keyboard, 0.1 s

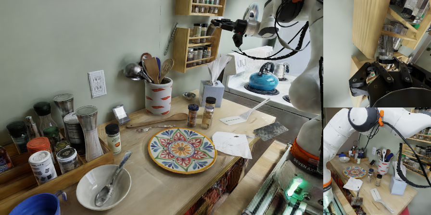R 315 19 1137, -99 -11 11, -13 26 -96, 50. Camera 467, 2 46 89, 100 -3 0

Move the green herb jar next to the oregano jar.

> a2 w2 k2 l1 x40
